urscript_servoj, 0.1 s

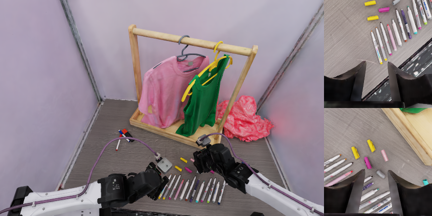R joints 39 67 39 -12 5 3, 260 -103 123, 64 43 -64, 57 -82 1, 43. L joints -71 51 40 -32 -22 -20, 134 80 156, 57 -52 -64, -67 -75 1, 44. Camera -104 59 864, 68 4 -73, 7 -100 1
servoj([0.6750, 1.1655, 0.6807, -0.2042, 0.0826, 0.0457]) # right
rq_move(132) # right
servoj([-1.2413, 0.8871, 0.6938, -0.5577, -0.3772, -0.3427]) # left
rq_move(131) # left

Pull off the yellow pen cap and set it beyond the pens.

servoj([0.6312, 1.0635, 0.6863, -0.3218, 0.1286, 0.0999]) # right
rq_move(131) # right
servoj([-1.2454, 0.8854, 0.6985, -0.5548, -0.3579, -0.3039]) # left
rq_move(129) # left
